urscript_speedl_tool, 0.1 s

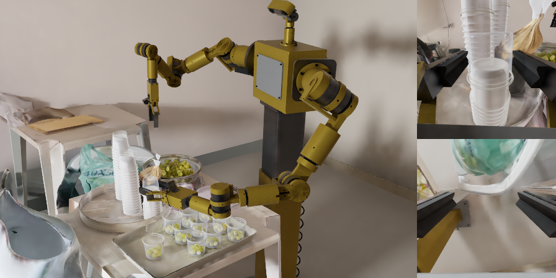R -278 745 2248, -2 100 1, -32 -2 95, 91. L -227 785 1621, -72 8 68, 69 -1 73, 69. Camera 910, 0 34 94, 100 0 0

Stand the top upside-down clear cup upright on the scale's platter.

speedl(in_tool([0.000, 0.000, 0.000, 0.00, 0.00, 0.00]), a=5) # right
rq_move(0) # right
speedl(in_tool([0.051, -0.006, -0.003, 0.00, 0.00, 0.00]), a=5) # left
rq_move(61) # left
